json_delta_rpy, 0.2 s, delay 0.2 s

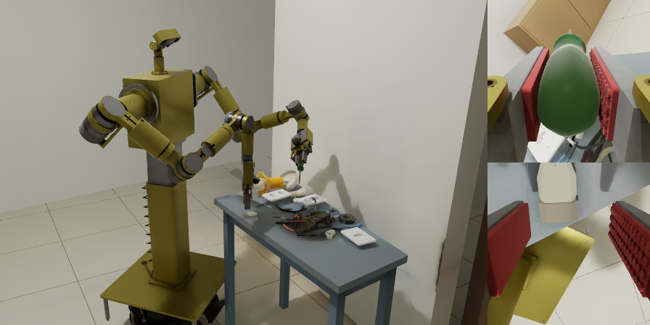R 414 -63 66, -1 0 -100, 43 -90 0, 48. L 612 48 238, 21 -94 -27, -78 1 -63, 24. Camera 995 -1674 873, -32 88 -34, 94 35 0

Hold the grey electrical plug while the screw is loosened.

{"right": {"position": {"x": -0.2, "y": -0.3, "z": -0.4}, "rotation": {"roll": -0.1, "pitch": 0.0, "yaw": 0.1}, "grip": 0.61}, "left": {"grip": 0.00}}
